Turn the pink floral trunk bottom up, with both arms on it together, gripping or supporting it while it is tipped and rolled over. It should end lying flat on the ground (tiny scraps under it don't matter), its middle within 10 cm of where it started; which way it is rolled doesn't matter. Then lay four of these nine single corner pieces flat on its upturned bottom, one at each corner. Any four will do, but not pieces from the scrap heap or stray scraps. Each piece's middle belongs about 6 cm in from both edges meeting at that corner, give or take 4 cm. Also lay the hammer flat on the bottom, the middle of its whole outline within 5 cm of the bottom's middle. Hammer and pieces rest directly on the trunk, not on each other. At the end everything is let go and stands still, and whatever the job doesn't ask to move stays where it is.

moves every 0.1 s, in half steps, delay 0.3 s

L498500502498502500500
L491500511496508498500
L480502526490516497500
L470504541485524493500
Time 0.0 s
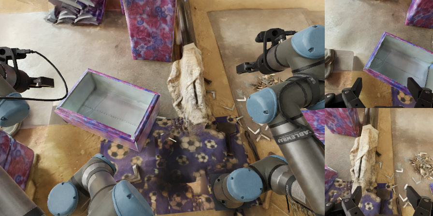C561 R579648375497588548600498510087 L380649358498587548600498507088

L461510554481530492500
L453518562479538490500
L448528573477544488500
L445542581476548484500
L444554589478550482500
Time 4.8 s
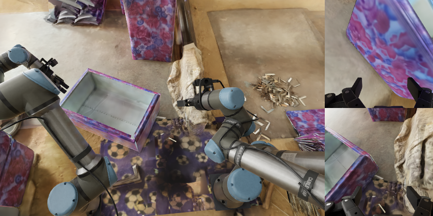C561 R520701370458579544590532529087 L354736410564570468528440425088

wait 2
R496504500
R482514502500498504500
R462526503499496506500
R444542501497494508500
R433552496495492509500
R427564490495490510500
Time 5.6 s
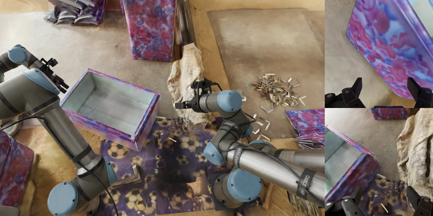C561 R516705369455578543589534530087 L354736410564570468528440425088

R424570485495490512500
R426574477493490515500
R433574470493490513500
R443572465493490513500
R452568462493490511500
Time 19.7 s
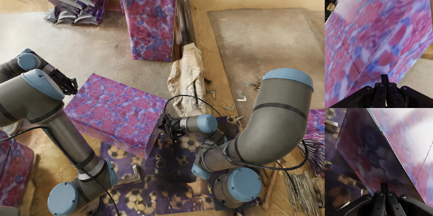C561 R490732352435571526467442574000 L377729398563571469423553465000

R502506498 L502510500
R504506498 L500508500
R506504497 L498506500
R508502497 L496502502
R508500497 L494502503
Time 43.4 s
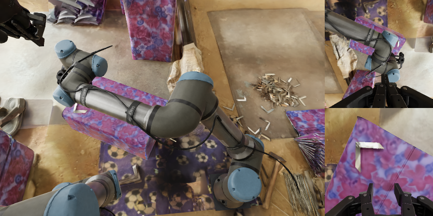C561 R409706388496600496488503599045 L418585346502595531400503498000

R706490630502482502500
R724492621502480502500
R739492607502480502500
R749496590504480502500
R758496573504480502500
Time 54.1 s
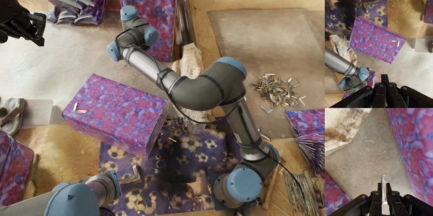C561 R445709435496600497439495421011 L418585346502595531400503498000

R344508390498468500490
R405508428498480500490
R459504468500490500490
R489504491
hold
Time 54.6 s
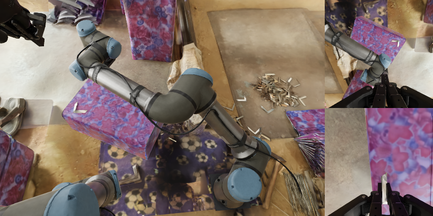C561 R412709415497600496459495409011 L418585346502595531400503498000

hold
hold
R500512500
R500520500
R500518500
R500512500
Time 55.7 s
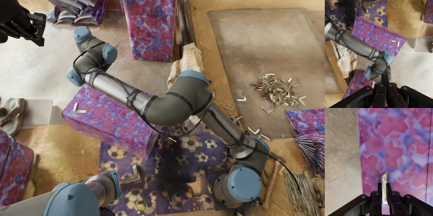C561 R408714412497600496461495408011 L418585346502595531400503498000

R500504500500500500523
R500498500500500500511
R500494500
R500484500
R500474500
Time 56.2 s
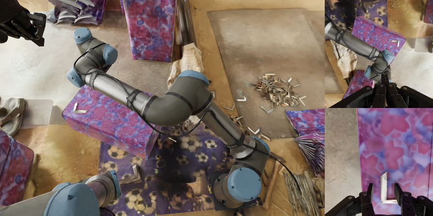C561 R408715412497600496461495408045 L418585346502595531400503498000

R500470500
R500468500
R498478500
R498492500
hold
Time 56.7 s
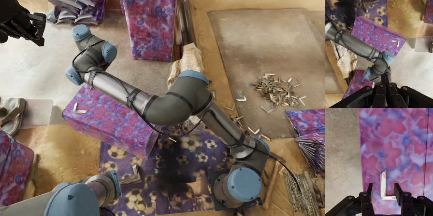C561 R408711412497600496461495408045 L418585346502595531400503498000

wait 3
R513498511
R552494544500504500500
R612490588500510500500
R678480629500514502500
R740478649502516500500
R797478654502520500500
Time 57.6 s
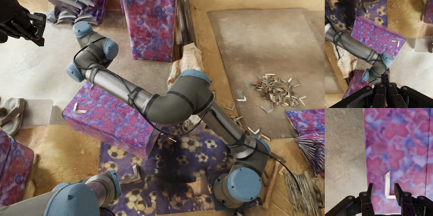C561 R414709416497600496460495408045 L418585346502595531400503498000

R705484596502514500500
R734484583502516500500
R792486572502518500500
R762488561502516500500
R770490530502516500500
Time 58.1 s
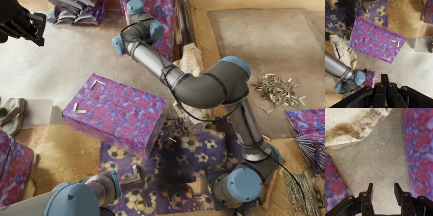C561 R464706445497600497449496414045 L418585346502595531400503498000

R811496502502518498500
R777496497500518498500
R764496464502516500500
R787506430502520500500
R753504435502518500500
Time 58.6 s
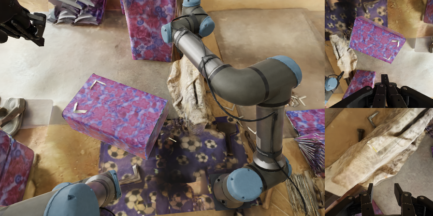C561 R539704454498600499436498423045 L418585346502595531400503498000

R721504414500516498500
R723512386500516498500
R697510394500514498500
R657510394502514500500
R646514385500512500500
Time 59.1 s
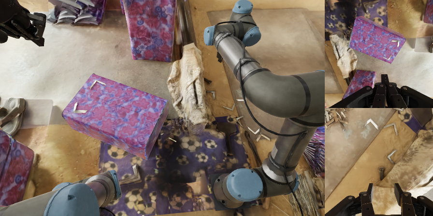C561 R586706440498600499428498431045 L418585346502595531400503498000

R673520352500516500500
R616514385500512498500
R568510426502508498500
R529502467
R509500491
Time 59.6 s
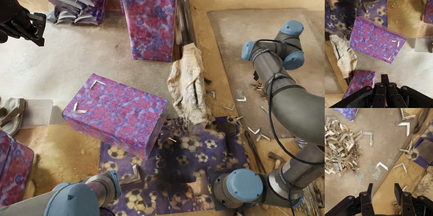C561 R625710412499600499420499440045 L418585346502595531400503498000

hold
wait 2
R510520499
R536576501500502500500
R568648492498506500500
R590702476498508500500
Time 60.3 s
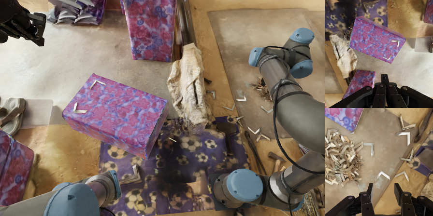C561 R631711406500600500419500442045 L418585346502595531400503498000

R590712456500508500500
R575686445500506500500
R548626454
R520558474
R503516492
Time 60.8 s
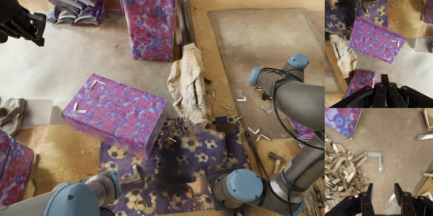C561 R647746401500600500416500445045 L418585346502595531400503498000

hold
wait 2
R498512498
R498522498
R498520500
R498518500
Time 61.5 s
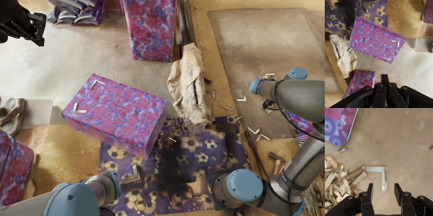C561 R651758397500600500416500446045 L418585346502595531400503498000

R498518500
R498520500
R498518500
R498516500
R498512500
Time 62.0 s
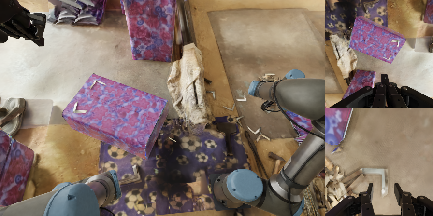C561 R651762397500600500416500446045 L418585346502595531400503498000

R498510500
R498506500
R498504500
R498502500500502500460
R500502500500502500460
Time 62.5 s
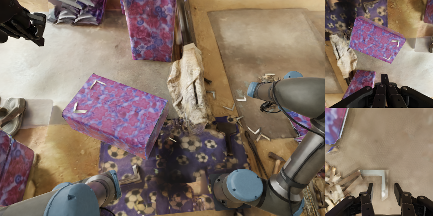C561 R651765397500600500416500446045 L418585346502595531400503498000

R500502500500500500460
R500502500500500500472
R500500500500500500487
R500500500500500500488
R500496500500500500488
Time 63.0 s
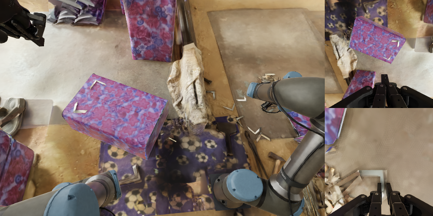C561 R651766397500600500416500447012 L418585346502595531400503498000

R500490500
R500480498
R500472502
R502468502
R502468504
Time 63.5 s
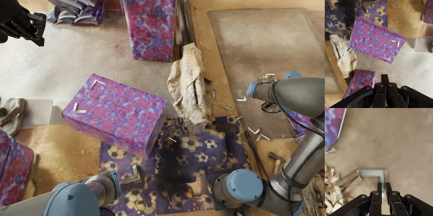C561 R651765396500600500415500447012 L418585346502595531400503498000

R502478504
R502488504
R500496502
R500496502
hold
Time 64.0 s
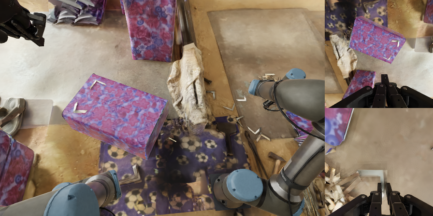C561 R651760396500600500415500447012 L418585346502595531400503498000

hold
hold
hold
hold
hold
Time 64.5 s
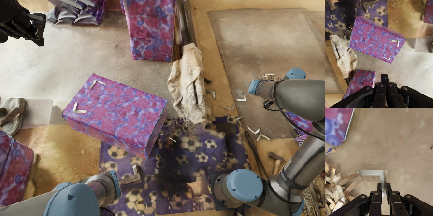C561 R651759397500600500415500447012 L418585346502595531400503498000

R492484501
R470438505500498500490
R436380504500496500490
R407330494500494500490
R391308474500494500490
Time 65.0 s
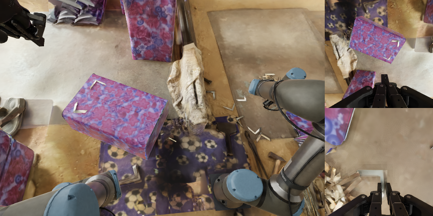C561 R649756397500600500415500447012 L418585346502595531400503498000

R387306454500492500490
R396328439500494500490
R416364437500494500490
R448416452
R478464476
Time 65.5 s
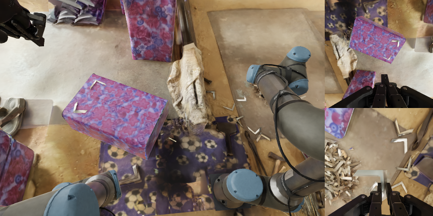C561 R628719392500600501418500443012 L418585346502595531400503498000

R495494492
hold
hold
hold
hold
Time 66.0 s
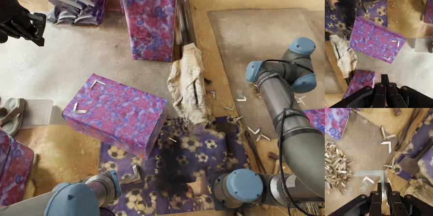C561 R619704385500600501419500441012 L418585346502595531400503498000

R492502505
R471502515500496500490
R436502530500494502490
R399502541500490502490
R364502550500486502490
R332502551500482500490
R303504544500480502490
R280504530500480502490
R260504511500478502490
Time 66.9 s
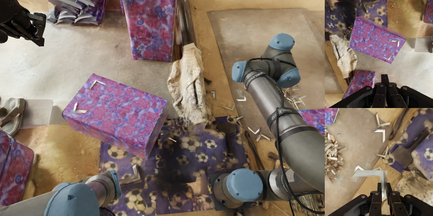C561 R595705393499600500425499434012 L418585346502595531400503498000

R246504489500476502490
R240506463500474502490
R239506435500474502490
R245506408498474502490
R261504385498476502490
